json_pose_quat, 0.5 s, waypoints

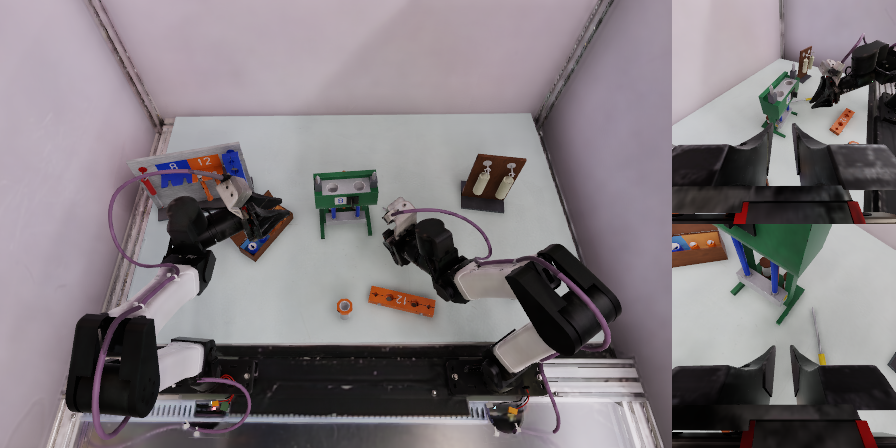R 310 -99 62, 72 52 -45, 62 -78 10, 23. L 302 147 221, 53 -85 0, -85 -53 0, 28. Camera -179 16 960, 51 2 -86, 1 -100 -1
{"right": {"position": [0.310, -0.099, 0.062], "rotation": [0.131, -0.794, -0.308, -0.507], "gripper": 0.023}, "left": {"position": [0.302, 0.147, 0.221], "rotation": [0.341, 0.618, -0.345, 0.619], "gripper": 0.028}}

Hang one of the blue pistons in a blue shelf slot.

{"right": {"position": [0.322, -0.046, 0.094], "rotation": [0.047, -0.762, -0.106, -0.637]}, "left": {"rotation": [0.340, 0.619, -0.345, 0.619]}}
